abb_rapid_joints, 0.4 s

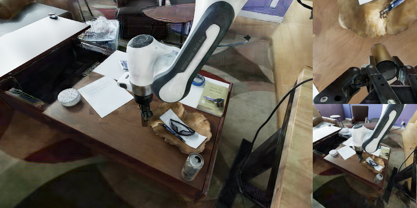R joints 7 68 10 -89 -24 156 -26, 598 198 134, -1 0 -100, -85 52 1, 32. Camera 327 507 696, 37 -53 -76, -80 -60 3
MoveAbsJ [7.3,68.2,10.2,-88.9,-24.3,155.7,-26.2], vmax, fine, tool0;
g_MoveTo 32.1;

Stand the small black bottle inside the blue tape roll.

MoveAbsJ [2.5,64.1,10.9,-94.8,-26.6,157.2,-30.9], vmax, fine, tool0;
g_MoveTo 0.4;
